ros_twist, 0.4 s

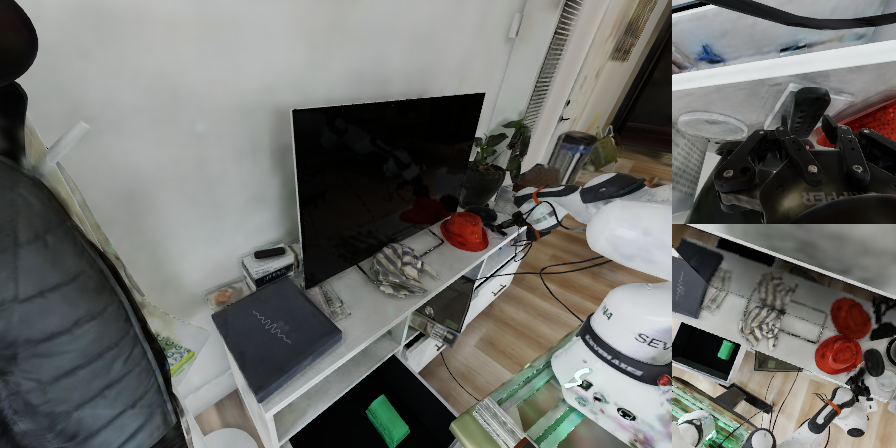R 587 -608 526, 64 -2 -76, 2 100 0, 49. Camera -28 632 1222, 75 -41 -52, -47 -88 2

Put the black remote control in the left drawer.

twist: {linear: {x: -0.001, y: -0.001, z: -0.001}, angular: {x: -0.01, y: 0.00, z: 0.01}}
gripper: {position: 0.000}
